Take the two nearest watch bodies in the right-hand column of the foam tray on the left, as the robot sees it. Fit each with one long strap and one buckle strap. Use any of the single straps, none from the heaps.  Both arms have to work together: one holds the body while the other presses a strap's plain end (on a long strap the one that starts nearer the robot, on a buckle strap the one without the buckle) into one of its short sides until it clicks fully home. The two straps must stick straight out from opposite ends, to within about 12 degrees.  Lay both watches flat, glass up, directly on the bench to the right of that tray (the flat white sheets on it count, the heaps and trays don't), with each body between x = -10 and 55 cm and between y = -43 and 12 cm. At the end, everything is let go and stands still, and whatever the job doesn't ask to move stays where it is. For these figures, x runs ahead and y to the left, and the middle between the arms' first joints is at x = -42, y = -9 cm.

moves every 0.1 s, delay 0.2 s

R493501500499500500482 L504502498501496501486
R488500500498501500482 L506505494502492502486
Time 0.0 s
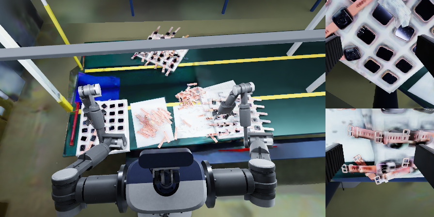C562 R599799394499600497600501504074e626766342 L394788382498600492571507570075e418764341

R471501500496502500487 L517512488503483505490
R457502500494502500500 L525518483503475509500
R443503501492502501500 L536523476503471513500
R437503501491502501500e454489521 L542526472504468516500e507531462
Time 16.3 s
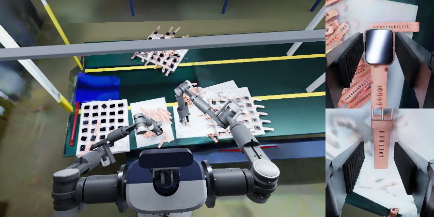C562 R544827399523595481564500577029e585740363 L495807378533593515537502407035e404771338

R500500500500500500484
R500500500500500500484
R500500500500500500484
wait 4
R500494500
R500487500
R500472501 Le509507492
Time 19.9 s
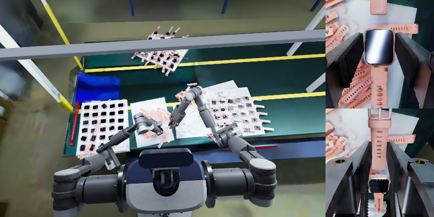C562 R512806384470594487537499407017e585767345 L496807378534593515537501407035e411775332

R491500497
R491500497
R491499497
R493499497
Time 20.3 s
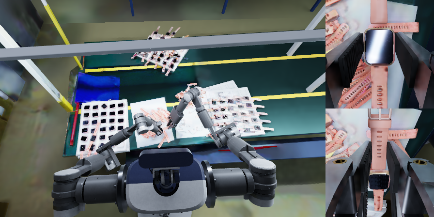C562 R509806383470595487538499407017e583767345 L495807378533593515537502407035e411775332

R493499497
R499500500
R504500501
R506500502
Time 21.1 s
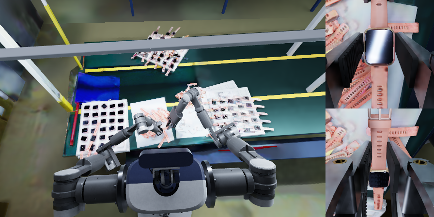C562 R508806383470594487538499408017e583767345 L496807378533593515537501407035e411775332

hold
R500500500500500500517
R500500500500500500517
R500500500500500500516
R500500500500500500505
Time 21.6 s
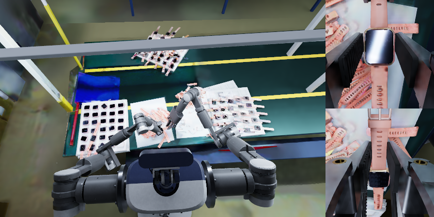C562 R508806383470594487538499408022e583767345 L496807378533593515537501407035e411775332

hold
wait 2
R503495501
R505490501
R516484503500500500524
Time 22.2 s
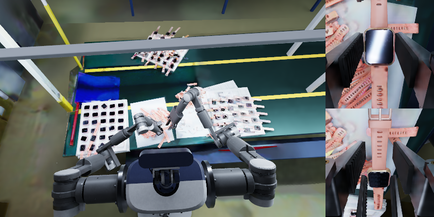C562 R509806383470594487538499407032e584767345 L496807378533593515537501407035e411775332

R526479504500500501524
R541482506501501500517 L506501501500502500490
R552487506 L511502503500504500490
R557492506 L525503508500509500490
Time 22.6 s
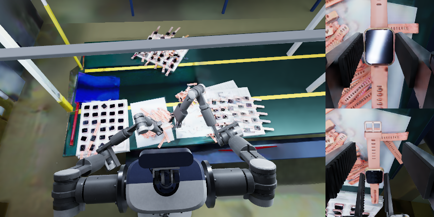C562 R517800384469594486538499408053e588765347 L496807378533593515537502407035e412775333

R558494506 L537504511500513499490
R559494505 L547504515500516499490
R559494505 L553505518500519500490
R551495505 L556504519500519500490
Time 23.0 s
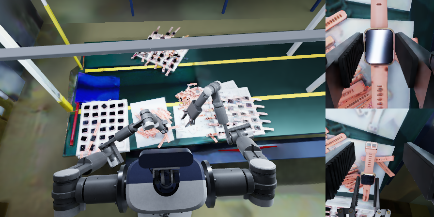C562 R539795387469594487538500408054e603765348 L508809381536593509521501402035e418769337

R544496504 L555503518500518500490
R530498503 L543511514500514500490
R519499502 L531517510500509500490
R508499500 L511526509501505501490
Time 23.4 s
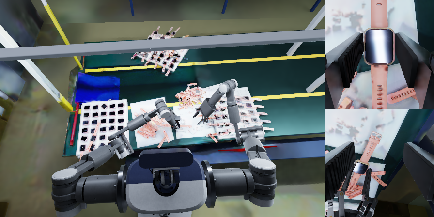C562 R558793389470594487538500407054e615764347 L530813388538593498494501400035e432755346

R503500500 L500528507
L499523500
L499516499
L500511499
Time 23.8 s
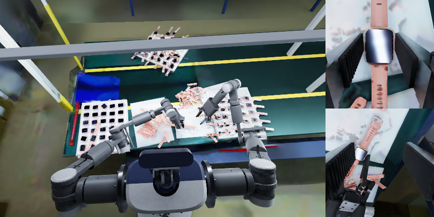C562 R561793389470594487537500407054e618764347 L535822392538593497487502401035e435747351

L499509500
L499505500
hold
hold
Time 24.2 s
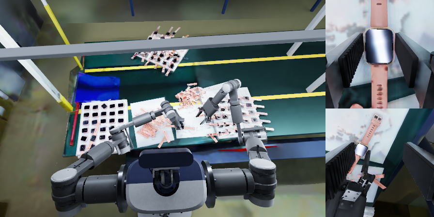C562 R561793389470594487537500407054e618764347 L535826391537593497487501401035e435747350

hold
L500500500500500500514
L500500500500500500507
L500500500500500500507
hold
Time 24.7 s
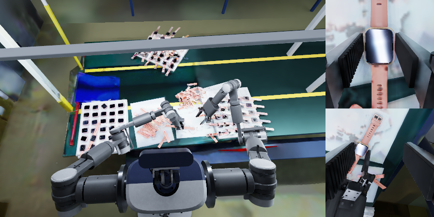C562 R561793389470594487537500407054e618764347 L535827391537593496487501401038e435747350

hold
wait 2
L500494500
L500488500
L498473500500497500500
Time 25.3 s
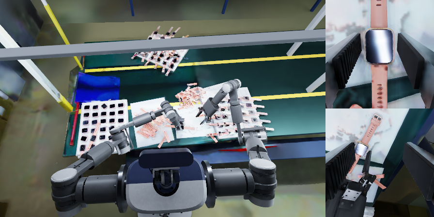C562 R561793389470594487537500407054e618764347 L535826391538593496487501401041e435747351

L495462500500495501500
L480461500501483501520e481518496
L466465499501470500520e473535487
L458478493500464499514
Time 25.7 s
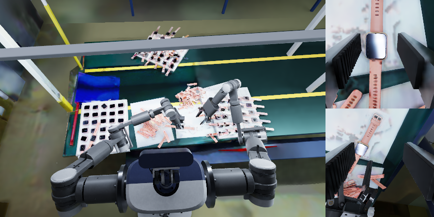C562 R561793389470594487537500407054e618764347 L533815391536593499496501400044e432747351

L455486493500462500500
L453491493499461501500
Re506497501 L453492492499461501500e499531472
Re507496501 L454495492499461501500e506531468
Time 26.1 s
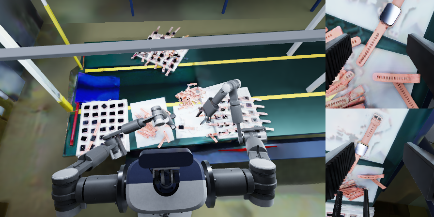C562 R561793389470594487537500407054e618764347 L515805389531593519550501413060e423760345

L457499489499461499500
R495502500500496500500 L456501490499461500500
R489503500500492500500 L455502490498460500500
R477507500500484500500 L456500491498460499500
